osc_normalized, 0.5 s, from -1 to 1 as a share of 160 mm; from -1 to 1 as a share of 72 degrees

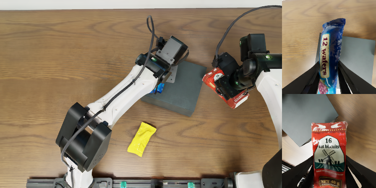R 324 -229 150, 17 12 -98, 56 -83 -1, 54. L 395 -21 136, 45 -10 -89, -21 -98 1, 37. Camera 32 31 899, 34 2 -94, 1 -100 -2

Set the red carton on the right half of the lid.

[0.023, 0.034, 0.044, -0.015, -0.057, -0.277, -0.04, -0.002, 0.000, -0.024, 0.004, 0.005, -0.001, -0.46]
